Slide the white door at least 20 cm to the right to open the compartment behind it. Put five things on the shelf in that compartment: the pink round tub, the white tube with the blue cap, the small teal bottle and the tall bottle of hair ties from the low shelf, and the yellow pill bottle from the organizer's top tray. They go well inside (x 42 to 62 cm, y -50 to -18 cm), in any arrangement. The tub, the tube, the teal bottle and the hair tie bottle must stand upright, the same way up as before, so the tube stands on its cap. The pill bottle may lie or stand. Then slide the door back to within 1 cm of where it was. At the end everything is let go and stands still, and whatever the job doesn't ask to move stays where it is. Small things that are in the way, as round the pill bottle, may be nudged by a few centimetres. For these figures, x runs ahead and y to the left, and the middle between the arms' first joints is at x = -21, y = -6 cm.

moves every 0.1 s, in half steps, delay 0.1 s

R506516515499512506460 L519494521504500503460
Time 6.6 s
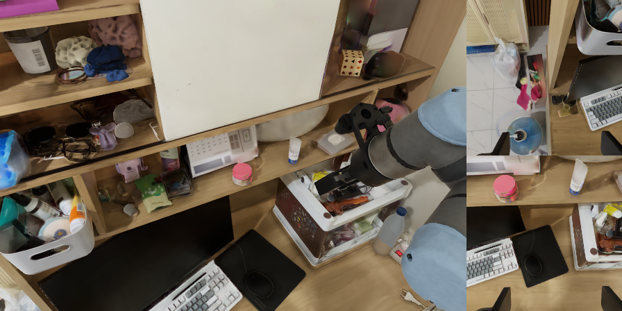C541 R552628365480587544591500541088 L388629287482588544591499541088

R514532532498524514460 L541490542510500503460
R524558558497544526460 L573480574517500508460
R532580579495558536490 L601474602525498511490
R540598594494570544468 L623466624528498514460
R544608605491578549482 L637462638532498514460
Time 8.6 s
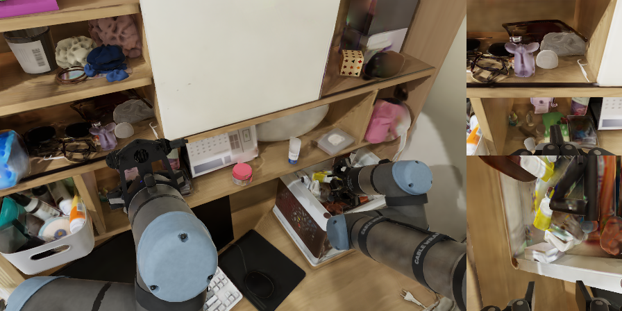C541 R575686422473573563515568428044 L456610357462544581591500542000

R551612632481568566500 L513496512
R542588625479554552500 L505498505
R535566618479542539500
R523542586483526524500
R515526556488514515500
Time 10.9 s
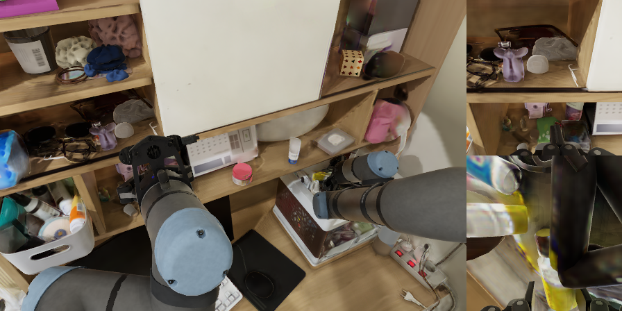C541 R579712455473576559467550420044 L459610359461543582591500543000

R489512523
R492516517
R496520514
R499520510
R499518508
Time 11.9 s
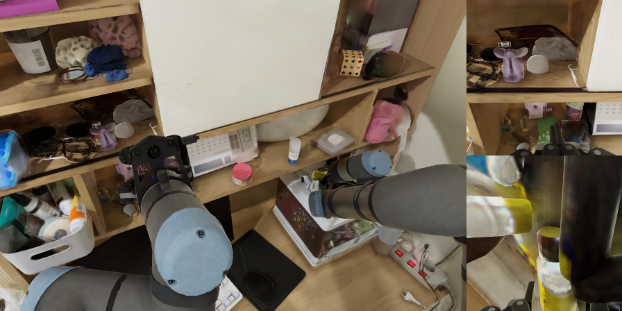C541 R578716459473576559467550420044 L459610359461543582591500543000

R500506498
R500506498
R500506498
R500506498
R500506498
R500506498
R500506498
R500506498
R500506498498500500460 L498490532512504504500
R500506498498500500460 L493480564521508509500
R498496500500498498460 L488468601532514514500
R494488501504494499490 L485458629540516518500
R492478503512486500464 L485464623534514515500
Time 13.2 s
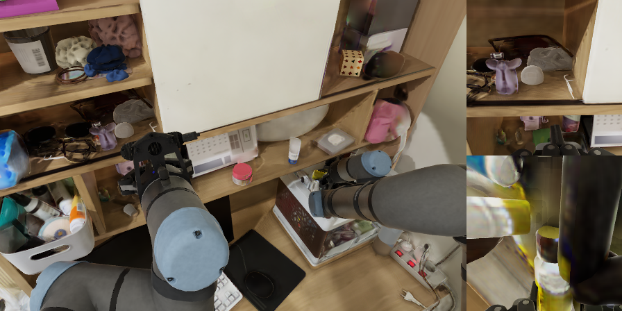C541 R578716459473576559467550420036 L458608365463535586592500540000

R490470503520478499464 L489472610529512512500
R490460503530468500465 L503482581517508506500
R492458501538460499490 L518490561510504503500
R493456493549456498490 L542494550
R494454485555452499490 L563496545
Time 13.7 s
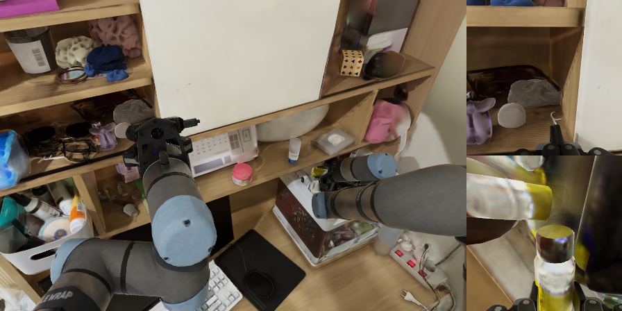C541 R576711460466569563477559423035 L458604380466522592594500535000

R492448467556456502490 L600498554
R491444450556460502490 L631500564
R491434418554472505490 L658500574
R491424390552480507490 L675502582
R490402361541490510490 L686502586
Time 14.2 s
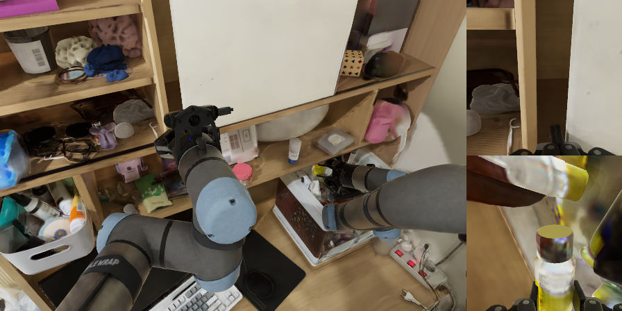C541 R575704454451550572491579439035 L472604389466521592594500535000

R489382343533498510490 L690502586
R487360341521504509490 L694502587
R482346346511508508490 L694502587
R481356372503510506490 L694502587
R482372397499510506490 L692502586
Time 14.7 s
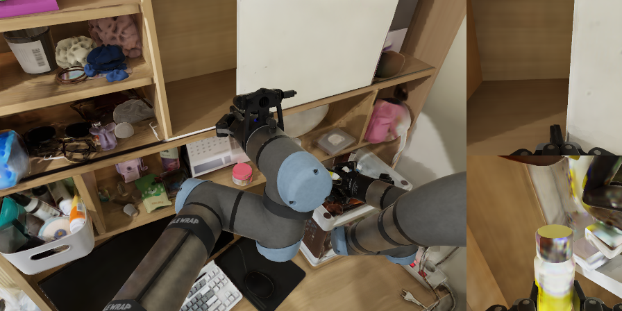C541 R574686433448536578488587452035 L500604402466521592594500535000

R487410430497508504490 L669502575
R492444457498504502490 L647502564
R495468475 L603502544
R496484487 L567502527
R497492494 L536502515
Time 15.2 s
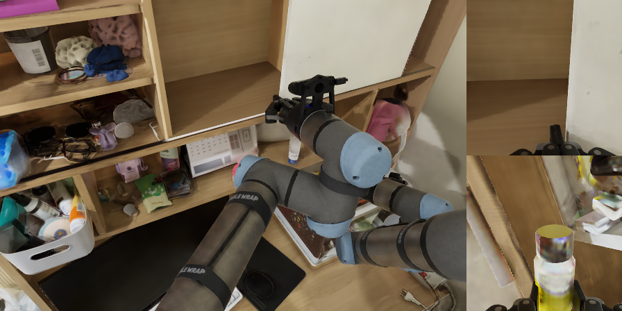C541 R572673423450536579485586452035 L523604413466521592594500535000

R499496496 L519502507
L510502503
L506502501
hold
hold
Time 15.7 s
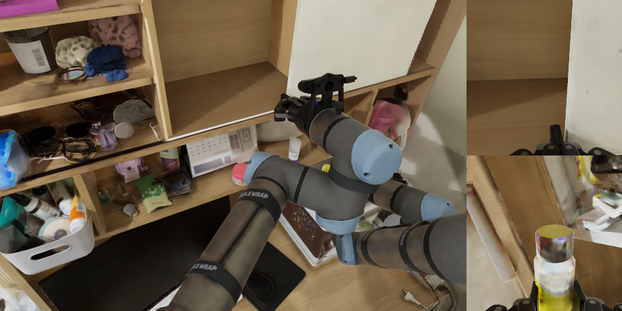C541 R572672422450536579485586451035 L527604415466521592594500535000

hold
hold
hold
hold
L496496499
L496494499
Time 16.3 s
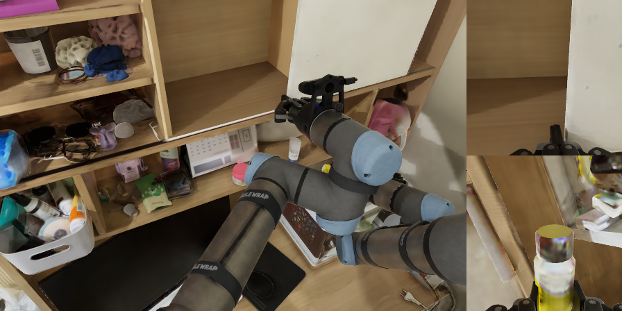C541 R572672422450536579485586451035 L528605415466521592594500534000

L496496499
hold
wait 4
L505496478
L508492455
R485472490496506501490 L483492431
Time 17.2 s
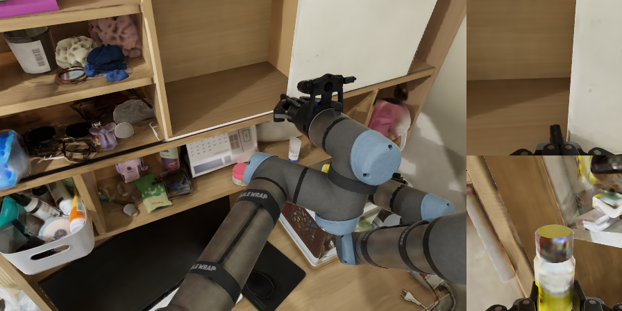C541 R572672422450536579485586451035 L527604414466521592594500535000

R473446478494510503490 L459492412
R451404459489516505490 L415496396498502500500
R433370445485522504490 L381500383
R418342432483526506490 L351504375496502499500
R409326425481528506490 L336506369496502499500
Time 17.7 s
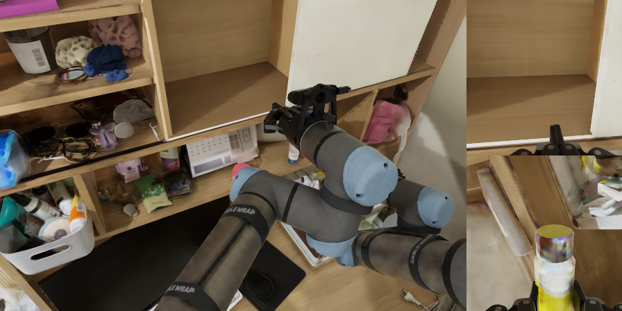C541 R566662418454538580481584449035 L519603401467522592594500534000

R404318422481530508490 L326508366494502497540
R400314422479532507490 L323510363494504497540
R395310429479534507490 L323510363494504497540
R390308433479536509490 L321510363496504497540
R382310448479540509490 L323510363496502499540
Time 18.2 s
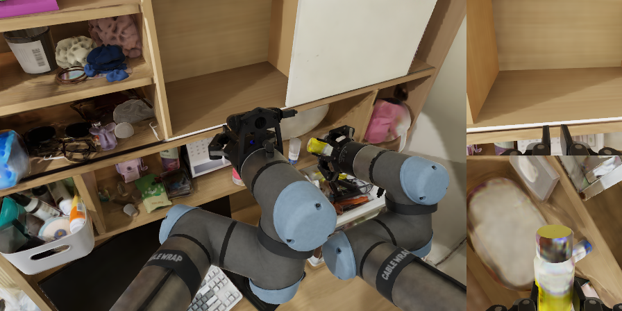C541 R551635408466546582469577444035 L493603382468524592594500533022

R374314459477542509490 L323510363496502499540
R366332488477544507490 L322510365496502499540
R361352516475544507490 L322510365496502499540
R359384560475546505490 L322512365494502497533
R356414596473546504490 L322512365494502497520
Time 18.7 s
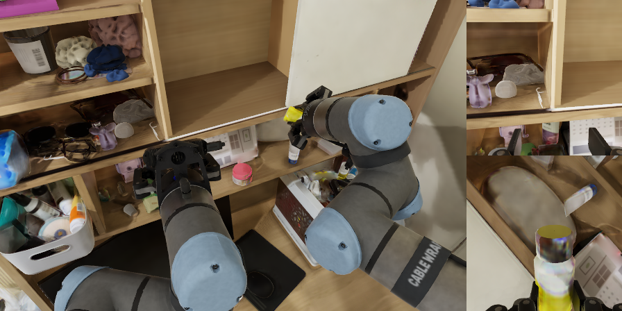C541 R534611404480554582455569443035 L468604363469526591595500532068

R363446635471544504490 L322512365494502497508
R371470662471542504490 L324512365494502497507
R385492682471538504490 L328512368
R399508696471534504490 L334512371496504499500
R417518685473528504490 L358510388
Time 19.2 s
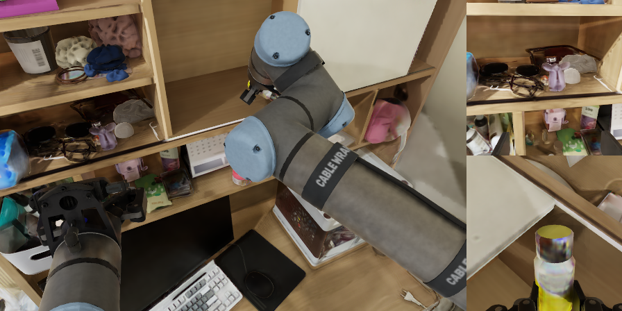C541 R512600425498566575440559446035 L438605341471529591595500531087

R433524669475522503490 L380508405
R449526636480516501490 L420506435
R463526608484512502490 L451504459
R476528575490508501490 L475504478
R485530552492504501490 L487504490
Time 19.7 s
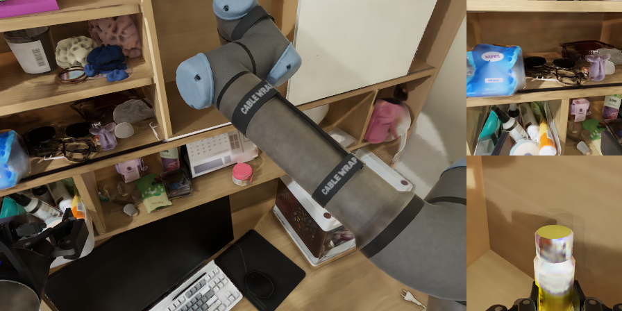C541 R502602447504574567433552446035 L422606329472530591596500530087

R490528531 L494504497
R494526517
R497518510
R497512504
R500508502500500500514
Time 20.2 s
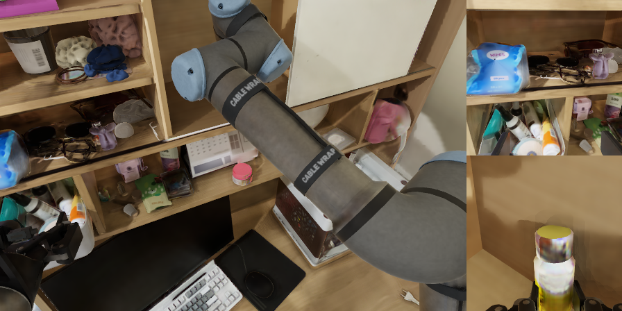C541 R500606453505577564432550446035 L420606328472530591596500529087

R500508502500500500514
R500506502500500500514
R500504500500500500514
R500502500500500500513
hold
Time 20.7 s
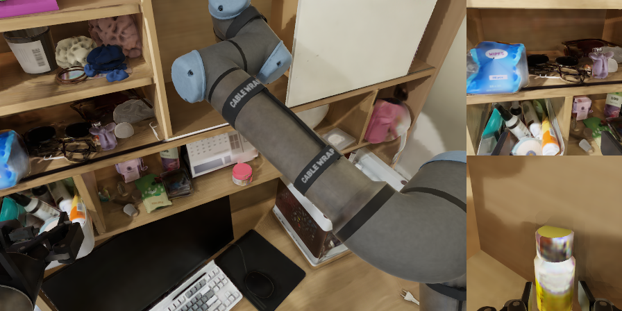C541 R500607453505577564432550446049 L421607328472530591596500529087

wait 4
R499488490
R499476478
R494462457501494496500
R490446438503488494500
R484448411506470485500
R480456390509454477500
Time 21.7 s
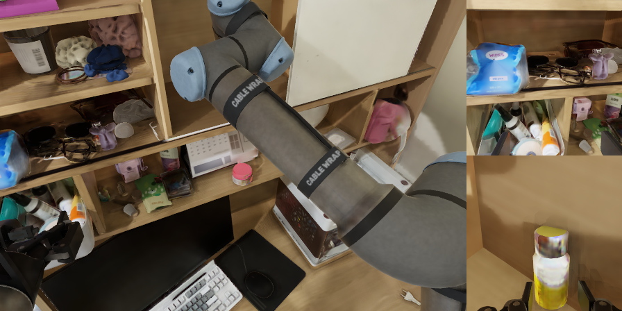C541 R500604449505576564434551444048 L421606328472530591596500529087

R477470374512438467500
R476478364515426464500
R475488359520420458500
R475496357522416457500
R473502359524416455470
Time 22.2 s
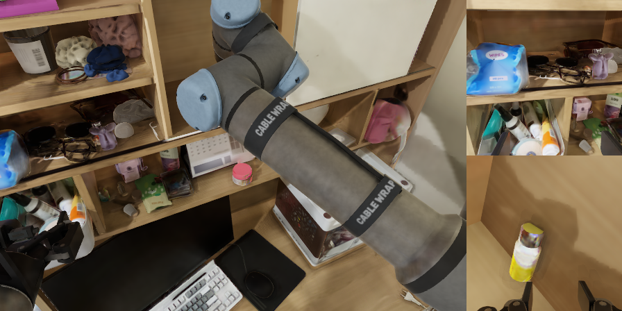C541 R496599430495572569463563431048 L421606328472530591596500529087

R472506361526414455470
R470510365530416456470
R470514367532416456490
R467518372534416456482
R464522376536416456500
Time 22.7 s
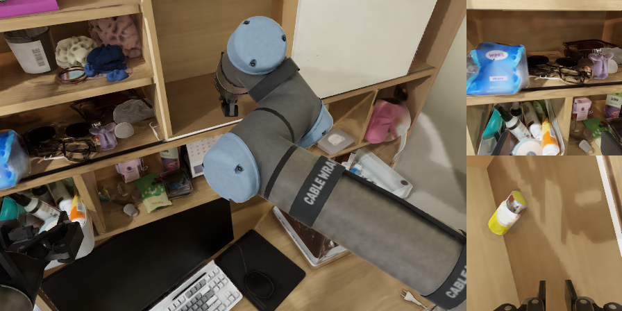C541 R492600410480566573510575435020 L421606328472530591596500529087

R461528384540418457500
R457534387542418459500
R453540397546420460500
R449546402548420462500
R443554412549422462500
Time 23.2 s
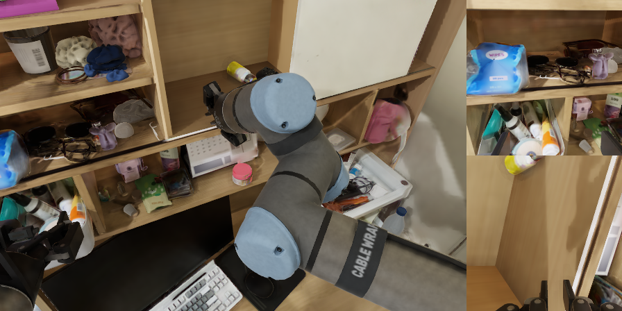C541 R486605392462557573550579465019 L421606328472530591596500529087

R438560419551422463500
R433568430555424465500
R427574440557424467500
R420580451561424470500
R415586460563426470500
